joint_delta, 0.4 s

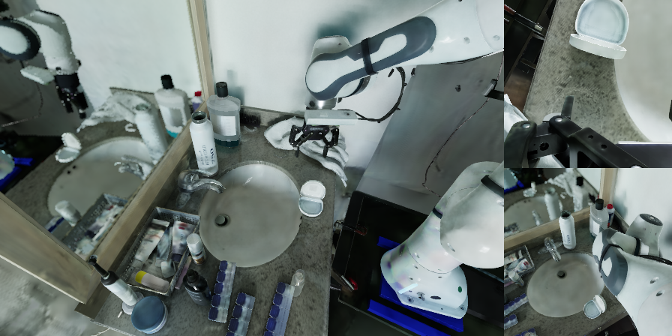R joints -14 -10 -14 -141 10 119 28, 374 -150 133, -10 28 -96, 88 46 4, 87. Camera 293 451 700, 30 -61 -73, -90 -44 0

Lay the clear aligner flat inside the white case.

R538526511540378580179501
